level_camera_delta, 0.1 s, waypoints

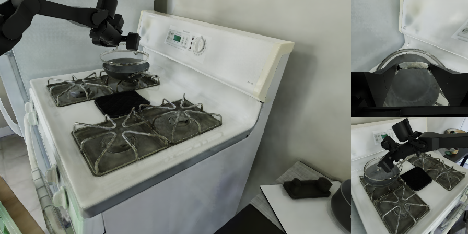R -203 226 912, 23 52 82, 96 0 -27, 71. Camera 394, 3 52 85, 100 -6 0

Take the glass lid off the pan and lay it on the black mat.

R505495485499500501460
